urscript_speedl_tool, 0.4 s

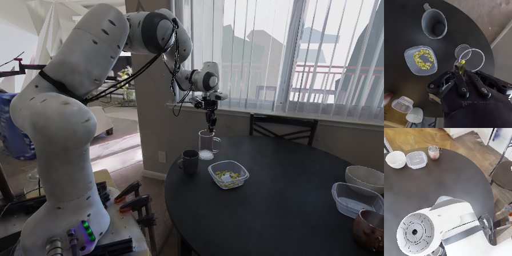R 104 416 988, 4 100 -3, -19 4 98, 16. Camera 611, 0 38 92, 100 -1 0

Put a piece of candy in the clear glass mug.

speedl(in_tool([0.009, 0.057, 0.087, -0.04, 0.00, 0.00]), a=5)
rq_move(255)
